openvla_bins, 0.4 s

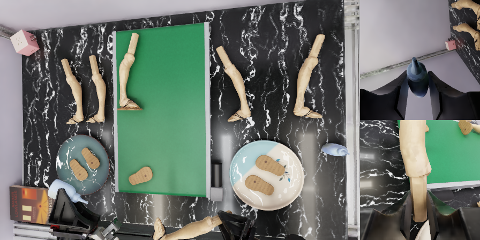R 108 268 591, -86 -32 40, 10 -88 -47, 21. L -287 185 553, 13 -98 14, -6 13 99, 30. Camera 705, -20 1 -98

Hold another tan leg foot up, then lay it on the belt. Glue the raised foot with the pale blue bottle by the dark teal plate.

128 128 128 128 128 128 0 93 113 152 134 182 103 0
